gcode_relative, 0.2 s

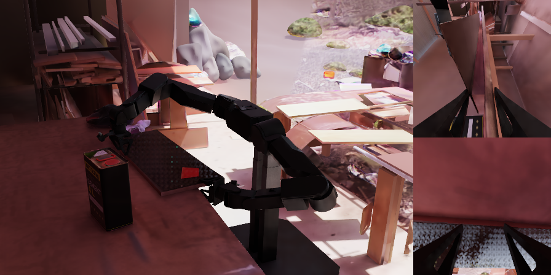R 647 -185 54, -6 -2 -100, 21 -98 1, 74. L 405 192 4, 45 -89 0, 0 1 -100, 45. Base. Camera 1006 1718 808, -35 -87 -34, -93 38 0

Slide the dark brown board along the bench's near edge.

T1 G91 G1 X0.0 Y0.0 Z0.0 A0.0 B0.0 C0.0 S99.7
T2 G91 G1 X-2.5 Y-2.6 Z2.5 A-0.2 B-0.1 C-0.3 S46.2
